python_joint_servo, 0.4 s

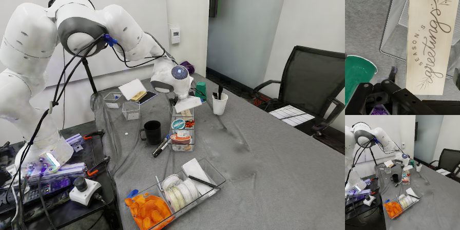R joints -32 45 35 -111 32 163 -118, 676 73 74, 30 50 -81, -95 27 -19, 77. Camera 247 -725 626, 34 75 -57, 89 -45 -6
arm.servo_j([-0.551, 0.784, 0.605, -1.938, 0.566, 2.837, -2.056])
arm.gripper.move(0.077)

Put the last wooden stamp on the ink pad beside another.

arm.servo_j([-0.533, 0.779, 0.584, -1.937, 0.539, 2.846, -2.034])
arm.gripper.move(0.078)
